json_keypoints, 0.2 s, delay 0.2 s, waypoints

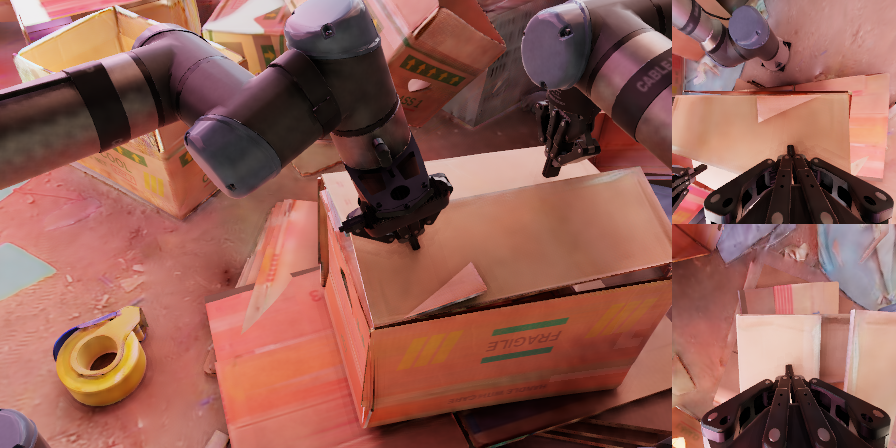R 409 -317 353, 0 0 -100, -95 -31 0, 1. L 234 -111 364, 11 -33 -94, -30 89 -34, 0. Camera -263 -51 867, 72 5 -69, 7 -100 0
{"right": {"points": [408.4, -316.9, 473.2, 418.4, -313.6, 353.2, 398.9, -320.0, 353.1]}, "left": {"points": [221.2, -72.1, 476.6, 230.9, -102.2, 360.4, 236.8, -120.0, 367.3]}}

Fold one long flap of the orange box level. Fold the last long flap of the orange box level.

{"right": {"points": [409.2, -325.6, 472.3, 433.2, -317.7, 352.4, 386.2, -332.9, 352.2]}, "left": {"points": [221.3, -61.2, 466.6, 226.1, -77.5, 345.3, 240.6, -121.3, 361.6]}}
